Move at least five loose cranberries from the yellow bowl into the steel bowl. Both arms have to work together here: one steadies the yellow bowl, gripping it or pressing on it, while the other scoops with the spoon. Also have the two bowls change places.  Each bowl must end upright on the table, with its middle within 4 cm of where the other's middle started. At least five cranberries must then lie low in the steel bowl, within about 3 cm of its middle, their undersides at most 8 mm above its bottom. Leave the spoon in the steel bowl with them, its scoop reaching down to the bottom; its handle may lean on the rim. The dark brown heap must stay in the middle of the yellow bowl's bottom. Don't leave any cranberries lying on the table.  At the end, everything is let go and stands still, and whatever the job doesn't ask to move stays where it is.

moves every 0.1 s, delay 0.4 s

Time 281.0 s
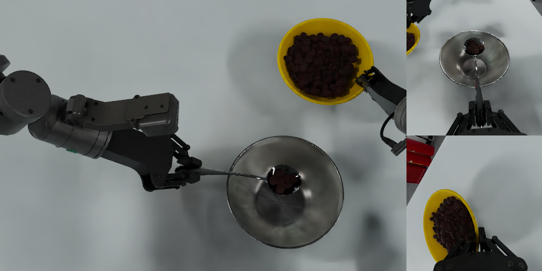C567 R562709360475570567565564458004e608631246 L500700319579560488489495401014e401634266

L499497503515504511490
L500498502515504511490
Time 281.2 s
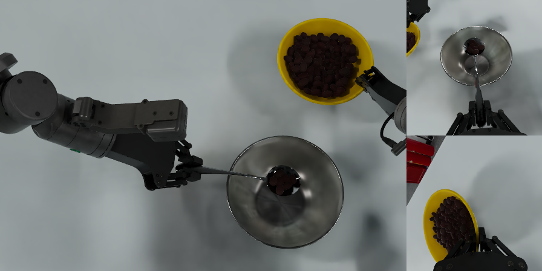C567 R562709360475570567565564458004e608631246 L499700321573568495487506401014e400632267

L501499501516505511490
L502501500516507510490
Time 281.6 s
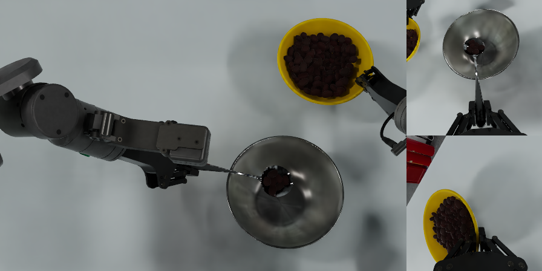C567 R562709360475570567565564458004e608631246 L499699322562578507480524405014e398629268

L505504497515508508490
L504503498515509506490
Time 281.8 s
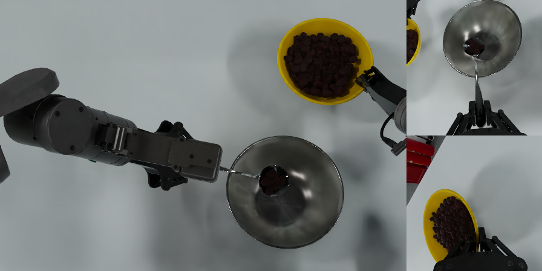C567 R562709360475570567565564458004e608631246 L500699323557581514474534409014e398628268

L504502498515510503490
L501502499516510501490e492503490
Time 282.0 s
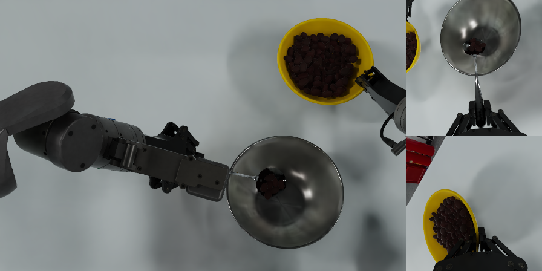C567 R562709360475570567565564458004e608631246 L500700323553582520467542415014e398627269

L500502499516510499490e491504488
L500502497511508498490
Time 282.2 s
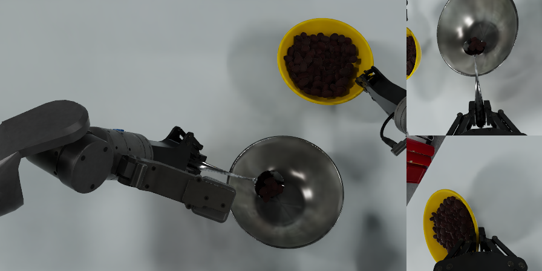C567 R562709360475570567565564458004e608631246 L501701323551582526460550423014e398627269

L499502499508506499490
L499500501504503500490
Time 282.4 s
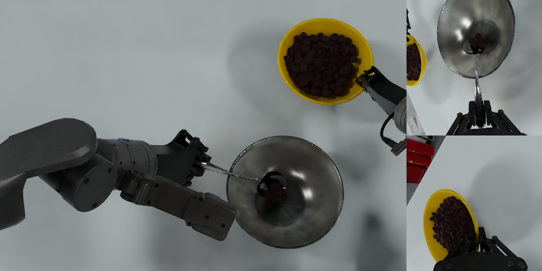C567 R562709360475570567565564458004e608631246 L502700324553578533454559434014e397627268

L498500502
L499500503495497500490
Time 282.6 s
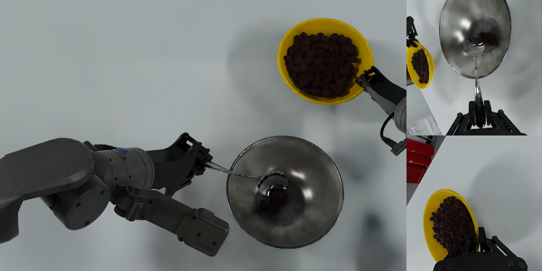C567 R562709360475570567565564458004e608631246 L502701324557574537452566442014e396627266

L500501503490494500490
L502500503487492499490
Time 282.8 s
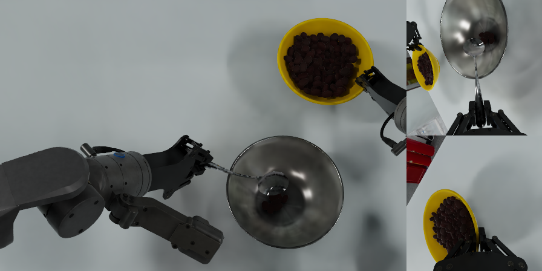C567 R562709360475570567565564458004e608631246 L502700324558572538450568446014e395627265

L502500504485490499490
L502501504484490499490
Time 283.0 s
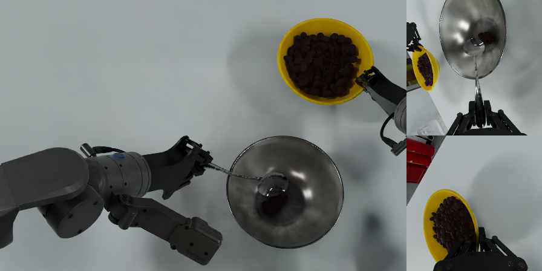C567 R562709360475570567565564458004e608631246 L502701324557574536451566443014e395627266

L504501503484490499490
L503502501484490499490
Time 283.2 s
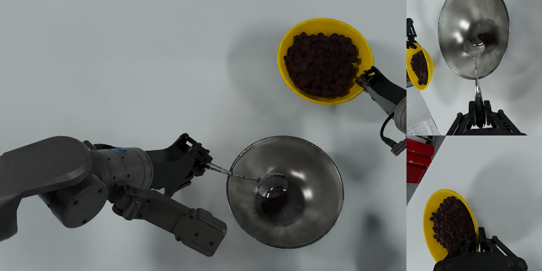C567 R562709360475570567565564458004e608631246 L502701324555577532454560434014e397628267

L504502499484490500490
L503503498483490501490
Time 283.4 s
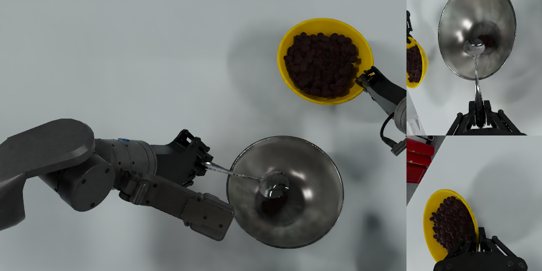C567 R562709360475570567565564458004e608631246 L503702324553581525461549422014e400629269

L505503497483490500490
L504503497484490500490e515508506
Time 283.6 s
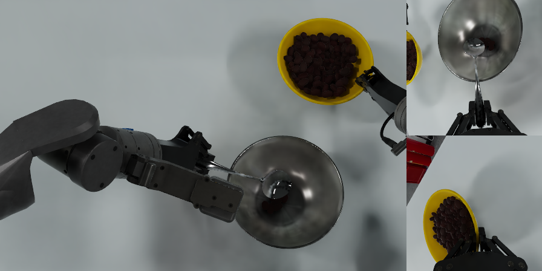C567 R562709360475570567565564458004e608631246 L503702323552583520465542416014e402629270

L503504497484490501490
L504506497485491500490
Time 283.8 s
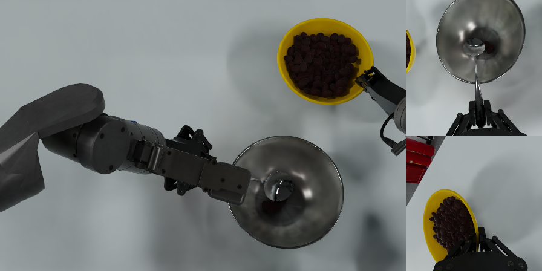C567 R562709360475570567565564458004e608631246 L504703322550586513471530409014e405630272

L504508499488492500490
L502507500492495501504
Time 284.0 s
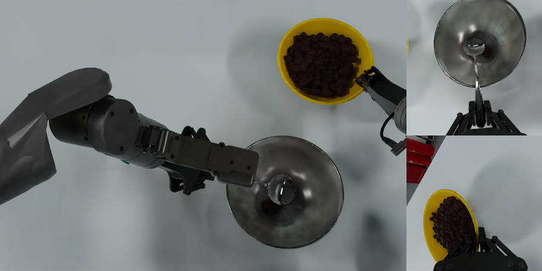C567 R562709360475570567565564458004e608631246 L505704322548587506478519404014e408631273

L502505499495497501500
L500502500497498500514
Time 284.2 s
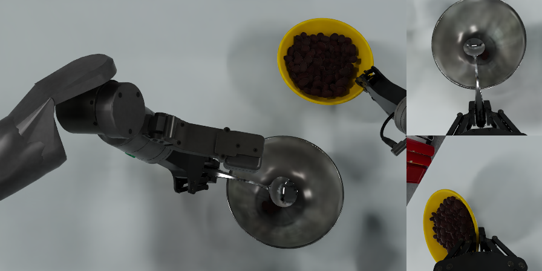C567 R562709360475570567565564458004e608631246 L506705320547588500484508402014e411632274

hold
L499499500500500500511
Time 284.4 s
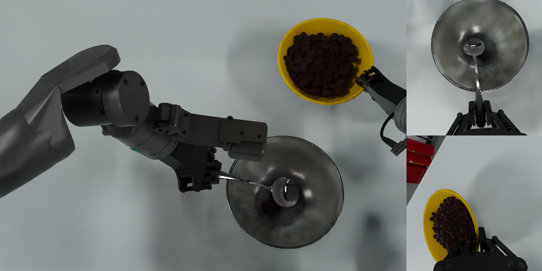C567 R562709360475570567565564458004e608631246 L506706320547588496488502401014e413633275

L499498499
L495489500499500500505
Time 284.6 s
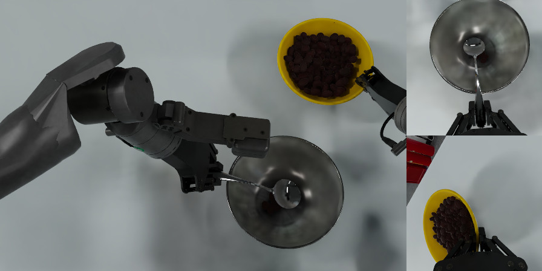C567 R562709360475570567565564458004e608631246 L506707320547588495489500401021e414633276

L491481502499499500505
L493480506498494498500
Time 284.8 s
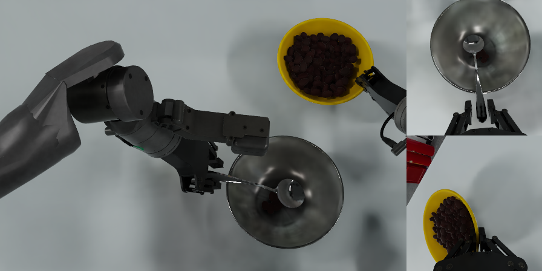C567 R562709360475570567565564458004e608631246 L506706320547588495489500401027e414633276

L497485506496490496500
L502494508493487494500
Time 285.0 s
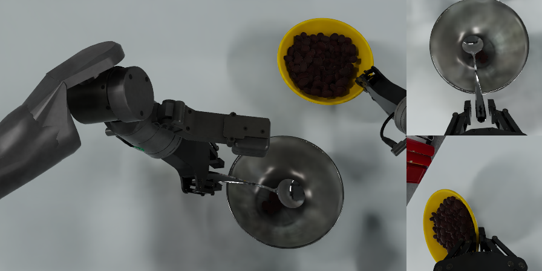C567 R562709360475570567565564458004e608631246 L506705320546588494489499401029e414632276

L506502508492485493500
L507505509491483493500
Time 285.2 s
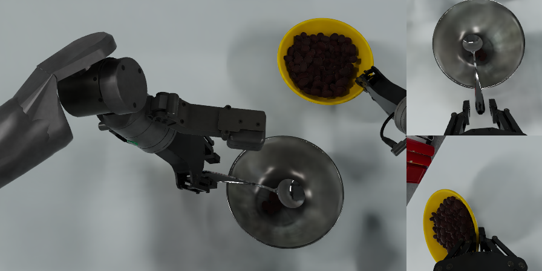C567 R562709360475570567565564458004e608631246 L504701321547588495492498400031e412631276

L508505507491483493500
L508505509491483493500
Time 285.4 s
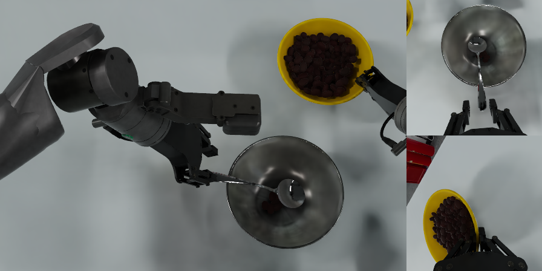C567 R562709360475570567565564458004e608631246 L505699322551586495501494400032e412632275

L508505508491483493500
L507505508491483493500
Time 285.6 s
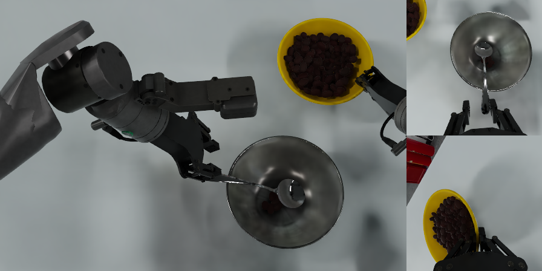C567 R562709360475570567565564458004e608631246 L507700324556583496512487402032e413635273

L507504506492485494500
L505503504494490496500
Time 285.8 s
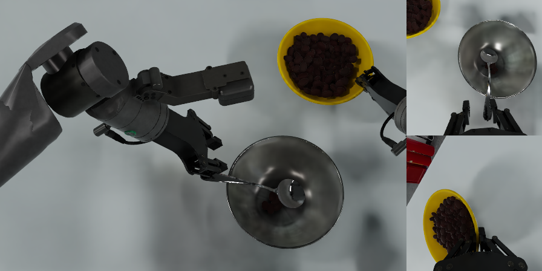C567 R562709360475570567565564458004e608631246 L509701327561579499526479406032e415640271

L505502504495492496500
L504503505495491496500
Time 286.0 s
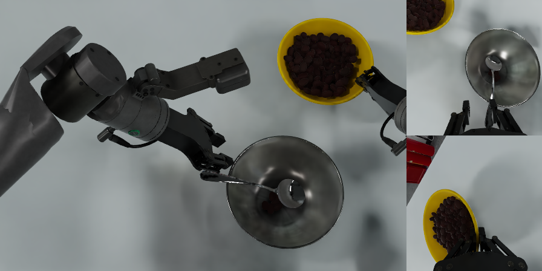C567 R562709360475570567565564458004e608631246 L510701328564577501534474410032e416642269

L504504504494490496500
L503503502496493497500
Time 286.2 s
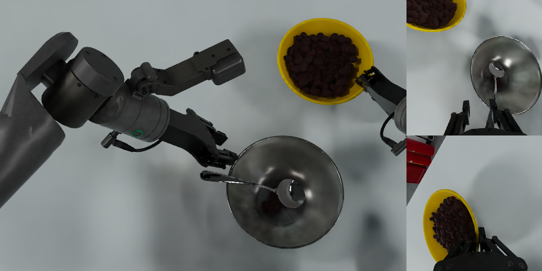C567 R562709360475570567565564458004e608631246 L511702329566575503541468414032e418645267

L503502502497494497500
L503501503496494497500
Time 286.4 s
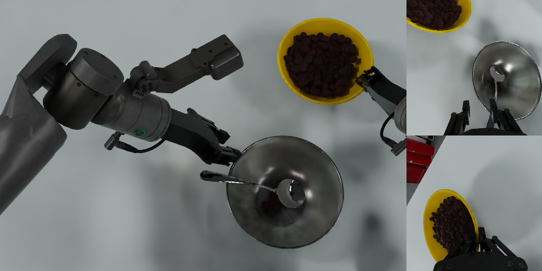C567 R562709360475570567565564458004e608631246 L512702330567574504544465417032e419646266

L502501501497496498500
hold
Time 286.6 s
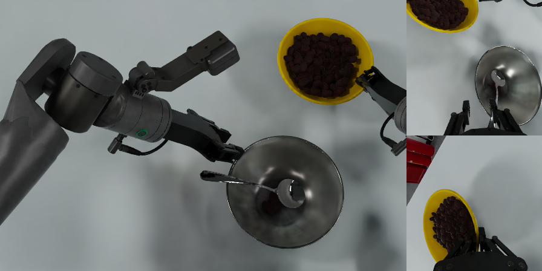C567 R562709360475570567565564458004e608631246 L513703331568573506548461421032e421648265

hold
hold
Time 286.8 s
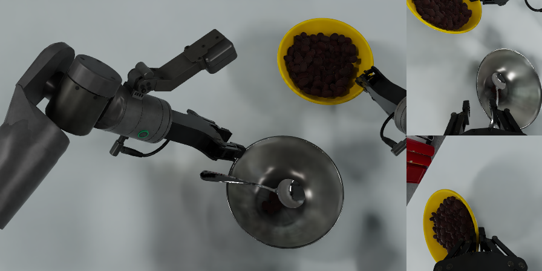C567 R562709360475570567565564458004e608631246 L513703332570571507551458425032e422650264

hold
L506506500500500500494
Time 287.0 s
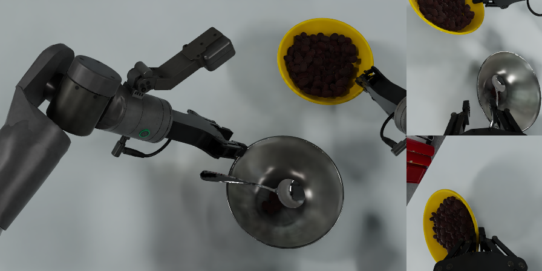C567 R562709360475570567565564458004e608631246 L513703332570571507551458425032e422650263

L511511502500500500494
L515516502500500500493
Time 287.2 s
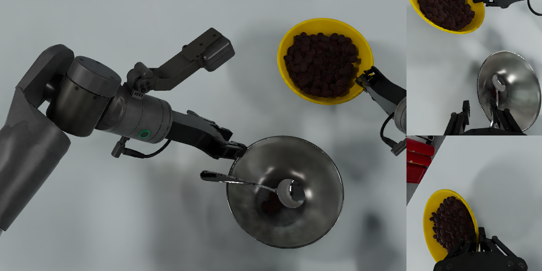C567 R562709360475570567565564458004e608631246 L513703331570571507551458425032e422650263

L515517503
L510512502
L507509502500500500493
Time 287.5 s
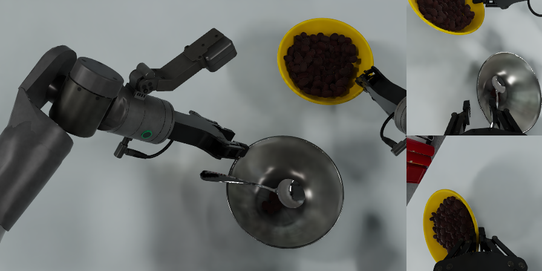C567 R562709360475570567565564458004e608631246 L516706332570571507551457425026e425650264

L507509504500500500493
L506507502
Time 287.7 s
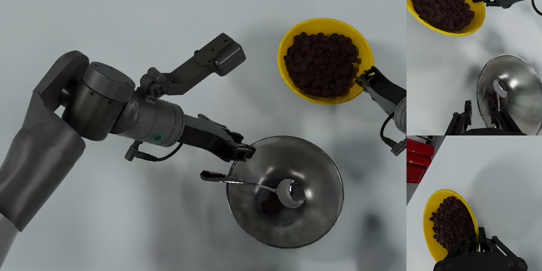C567 R562709360475570567565564458004e608631246 L519708332570571507551457425024e427651264

L502503501500500501491
L500501501501500501492
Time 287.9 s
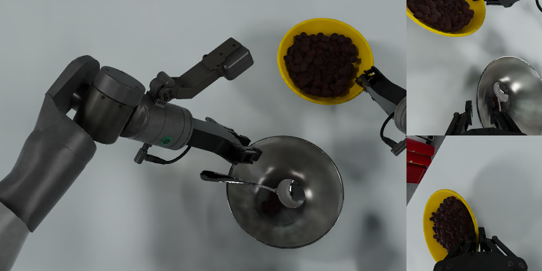C567 R562709360475570567565564458004e608631246 L520710332570571507551457425022e429651264

L501500501501500500493e496496504
Le496496504
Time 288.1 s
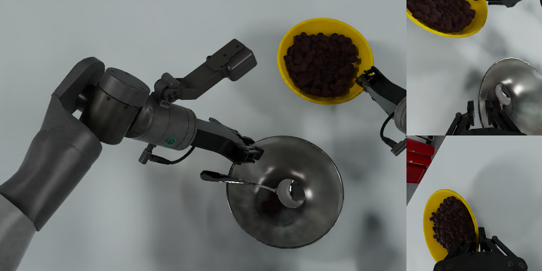C567 R562709360475570567565564458004e608631246 L522712332570571507551457426017e430651265

L497502501
L499501501
